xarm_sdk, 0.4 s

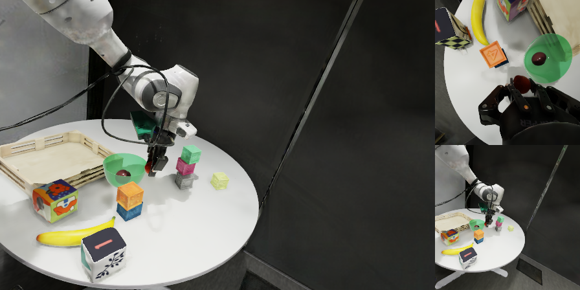R 678 -133 125, -8 12 -99, 62 78 4, 45. Camera 130 -504 569, 87 28 -41, 41 -87 28
arm.set_servo_cartesian([677.6, -133.1, 124.9, 177.5, -7.6, 142.1])
arm.set_gripper_position(434)

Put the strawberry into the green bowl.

arm.set_servo_cartesian([682.5, -27.9, 139.3, 179.8, -0.3, 141.2])
arm.set_gripper_position(42)
